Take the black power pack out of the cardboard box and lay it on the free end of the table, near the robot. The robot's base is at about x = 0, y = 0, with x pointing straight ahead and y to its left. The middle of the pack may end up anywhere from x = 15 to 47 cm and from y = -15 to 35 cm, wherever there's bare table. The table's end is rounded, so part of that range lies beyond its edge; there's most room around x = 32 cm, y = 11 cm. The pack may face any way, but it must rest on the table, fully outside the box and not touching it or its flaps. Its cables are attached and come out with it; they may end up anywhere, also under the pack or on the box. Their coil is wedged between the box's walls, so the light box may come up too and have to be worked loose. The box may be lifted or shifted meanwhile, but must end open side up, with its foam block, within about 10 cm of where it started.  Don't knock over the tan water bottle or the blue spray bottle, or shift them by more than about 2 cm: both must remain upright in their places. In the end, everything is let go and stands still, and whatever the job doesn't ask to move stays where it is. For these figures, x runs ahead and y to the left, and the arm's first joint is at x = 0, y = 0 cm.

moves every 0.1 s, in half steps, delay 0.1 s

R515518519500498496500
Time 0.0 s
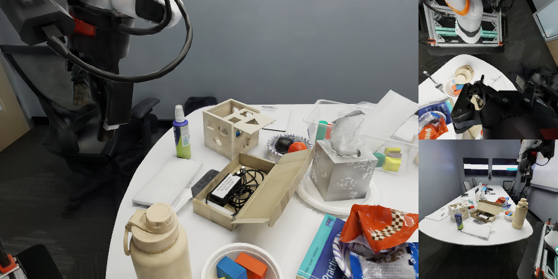C532 R453552340465594506440473575088e391476255

R531536536500496494500
R533538538500494494500
R539550545499492492462
R546556551499490492462
R550560557499490490465
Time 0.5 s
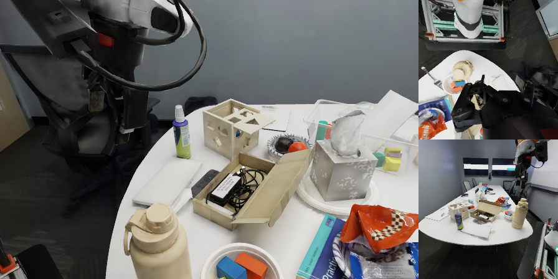C532 R457556344467594506439474575085e394474258

R554562560499488488474
R556564562499488488484
R559560564499488488494
R561558564499486488500
R563558566497486488500
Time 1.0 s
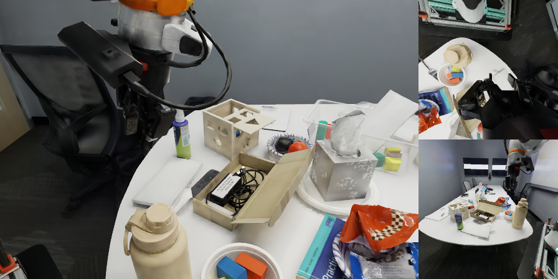C532 R466569356473596506434477572049e404468269

R563558564497486488500
R563560566497486488500
R565562566499488488500
R563560566499488488500
R563562566499488486500
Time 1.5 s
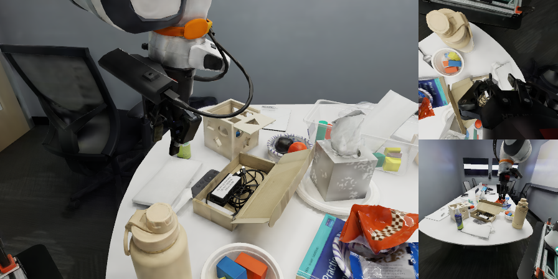C532 R475580367479598504429482568050e416465283

R563562566497486486500
R563560566497486486500
R563560568499486488500
R563562568499486488500
R563562568499488488500
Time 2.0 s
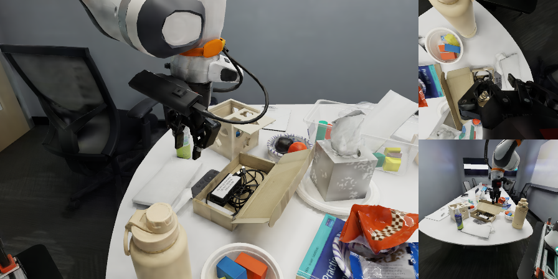C532 R485591377486599503424487564050e427466296

R563562568499488488500
R563562570499488488500
R556554562499488488500
R556556562499488488500
R554554562501488488500
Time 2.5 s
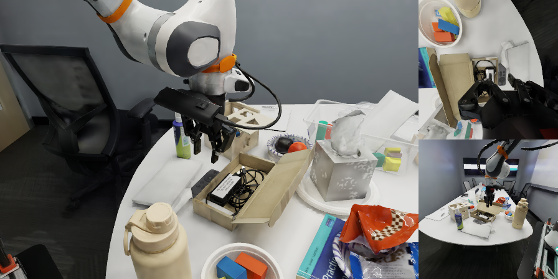C532 R494602387491600502420492560050e437470309

R546542551501490490500
R541540547499492492500
R539534543500494494500
R537530542500496494500
R535526538
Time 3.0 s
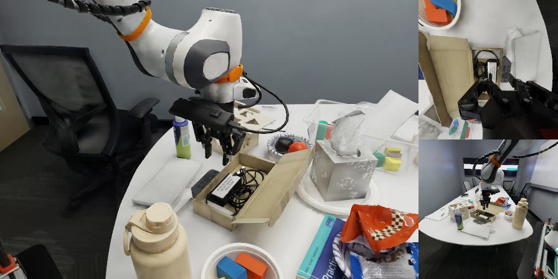C532 R501610395495600502418495557050e444476318

R530524532
R526520528
R524516524
R519510519
R519510517
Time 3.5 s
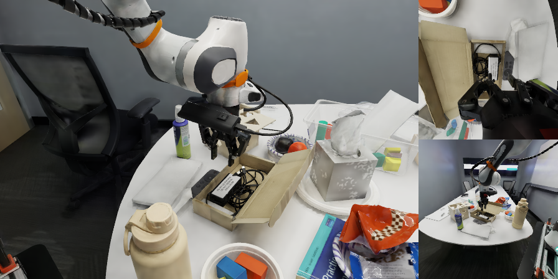C532 R504614399495600501418495557050e447479323

R519510517
R519510517
R517508515
R515506511
R513504507
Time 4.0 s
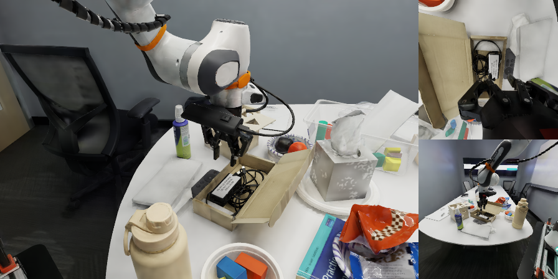C532 R506616401495600502418495557050e449481324

R510500505
R510500505
R508500503
R504500504
hold
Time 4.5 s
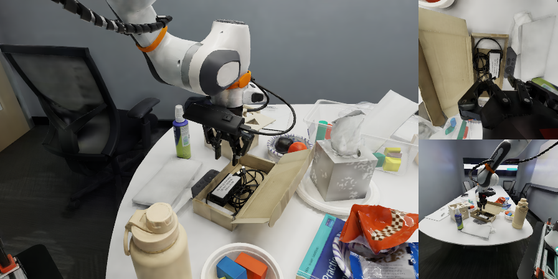C532 R507616402497600502417496556050e449482325

hold
hold
hold
hold
hold
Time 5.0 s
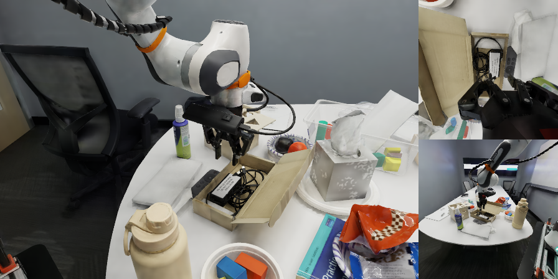C532 R507616402497600502417497556050e450482326

R508518503502500502500
R513536509502500504500
R517552513504502506500
R517558515505502508500
R513548515505502508500
R509540513507500508500
R505530514507498508500
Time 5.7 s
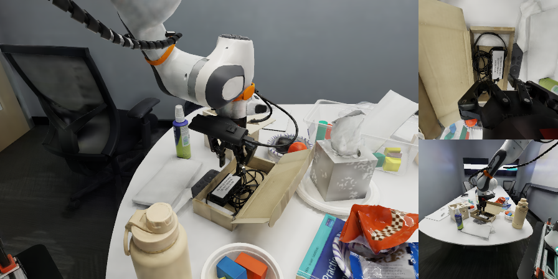C532 R510623403497600501418496557050e453486329

R501524512507498508500
R499520510507498508500
R497518510507498508500
R495518508507498508500
R495520508507498508500
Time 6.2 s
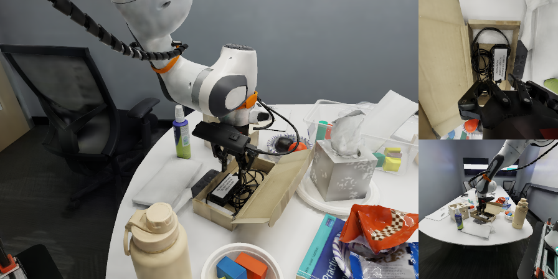C532 R511629404496600502419496558050e455490331

R493516509507498508500
R493510509507498508500
R493504509507498508500
R495500508506498506500
R495498508506496506500
